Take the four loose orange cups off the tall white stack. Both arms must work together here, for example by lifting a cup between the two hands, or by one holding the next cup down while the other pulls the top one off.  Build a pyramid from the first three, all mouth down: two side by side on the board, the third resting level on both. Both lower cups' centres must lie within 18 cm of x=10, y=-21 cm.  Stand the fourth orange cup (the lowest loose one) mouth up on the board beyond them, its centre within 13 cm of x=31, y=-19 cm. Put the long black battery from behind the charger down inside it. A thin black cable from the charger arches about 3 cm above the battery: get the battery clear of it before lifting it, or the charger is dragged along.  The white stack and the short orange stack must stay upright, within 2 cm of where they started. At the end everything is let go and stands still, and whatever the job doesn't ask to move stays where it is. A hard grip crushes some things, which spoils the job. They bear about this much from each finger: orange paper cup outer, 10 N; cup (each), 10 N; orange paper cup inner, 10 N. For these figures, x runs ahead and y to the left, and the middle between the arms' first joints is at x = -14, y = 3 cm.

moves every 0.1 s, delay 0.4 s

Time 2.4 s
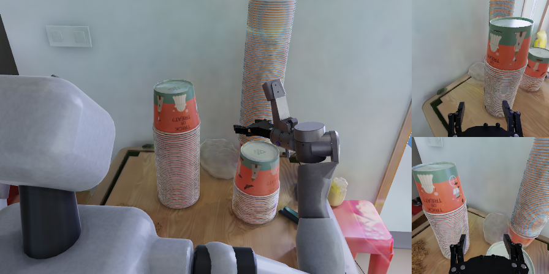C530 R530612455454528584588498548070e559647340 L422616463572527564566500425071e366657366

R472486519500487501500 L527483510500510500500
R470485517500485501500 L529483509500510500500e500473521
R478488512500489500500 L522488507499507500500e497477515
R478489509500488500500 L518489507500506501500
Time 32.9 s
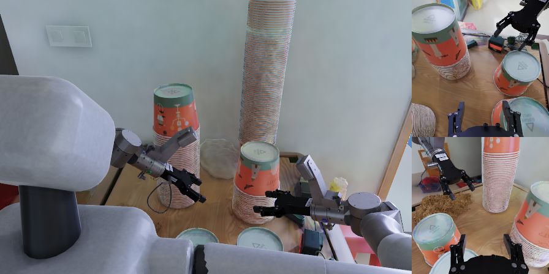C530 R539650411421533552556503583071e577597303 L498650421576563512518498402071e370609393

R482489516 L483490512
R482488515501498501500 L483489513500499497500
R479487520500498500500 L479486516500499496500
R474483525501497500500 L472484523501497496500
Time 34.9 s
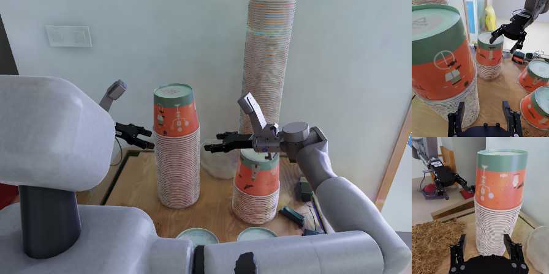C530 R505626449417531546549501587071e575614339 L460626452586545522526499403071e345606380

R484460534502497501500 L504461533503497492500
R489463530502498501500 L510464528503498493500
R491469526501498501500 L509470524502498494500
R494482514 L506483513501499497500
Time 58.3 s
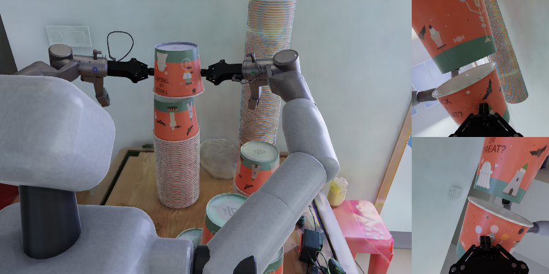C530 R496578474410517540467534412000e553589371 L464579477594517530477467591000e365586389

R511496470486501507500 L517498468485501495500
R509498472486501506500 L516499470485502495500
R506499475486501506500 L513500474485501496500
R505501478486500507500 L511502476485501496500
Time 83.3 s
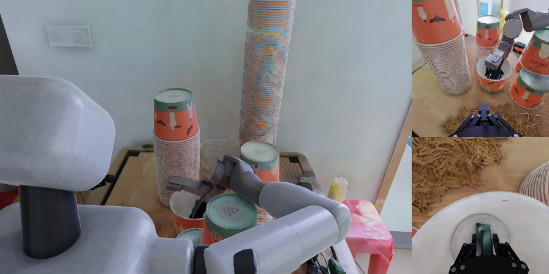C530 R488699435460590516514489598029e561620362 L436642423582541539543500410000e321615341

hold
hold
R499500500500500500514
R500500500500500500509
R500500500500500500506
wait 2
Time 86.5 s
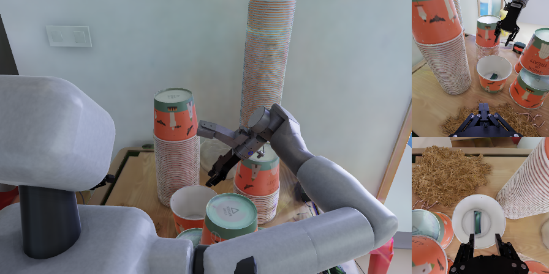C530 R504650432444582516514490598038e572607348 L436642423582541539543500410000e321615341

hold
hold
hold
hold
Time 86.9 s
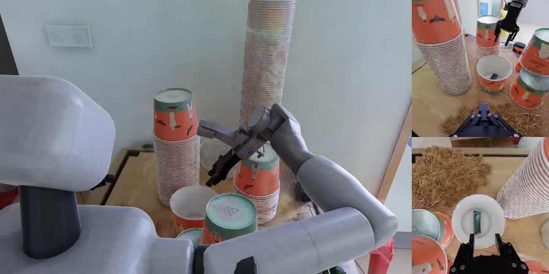C530 R504649432444581516514490598038e572607348 L436642423582541539543500410000e321615341

hold
hold
hold
hold
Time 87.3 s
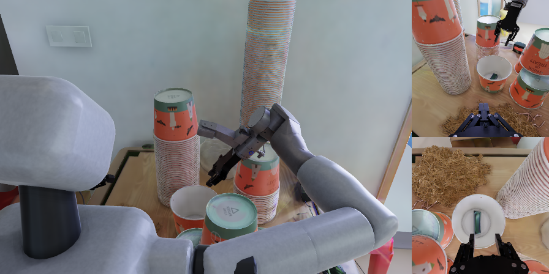C530 R504649432444581516514490598038e572607348 L436642423582541539543500410000e321615341

done
